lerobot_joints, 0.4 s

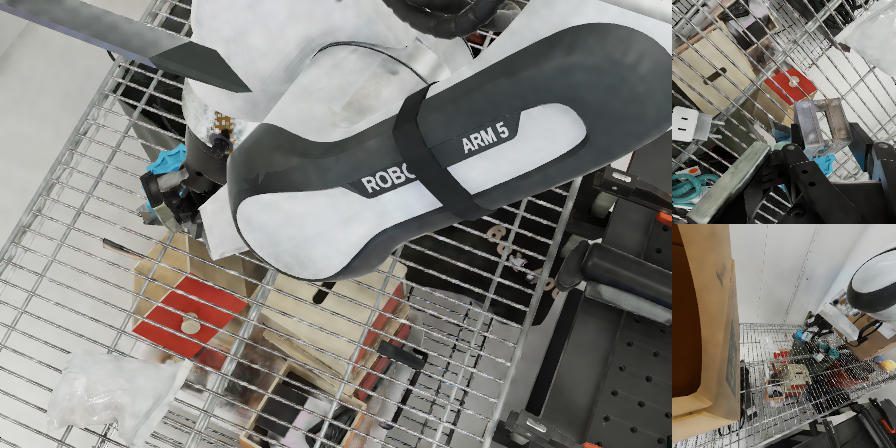R joints 3 33 5 -109 13 152 36, 668 110 142, 14 18 -97, 60 76 23, 44. Camera 446 332 845, 17 -34 -92, -90 -44 0
{"j1.pos": 3.4, "j2.pos": 33.1, "j3.pos": 4.7, "j4.pos": -109.2, "j5.pos": 12.9, "j6.pos": 152.2, "j7.pos": 36.3, "grip.pos": 50}

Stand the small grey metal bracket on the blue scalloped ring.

{"j1.pos": 1.1, "j2.pos": 41.4, "j3.pos": 3.6, "j4.pos": -94.6, "j5.pos": 11.5, "j6.pos": 145.4, "j7.pos": 34.5, "grip.pos": 5}
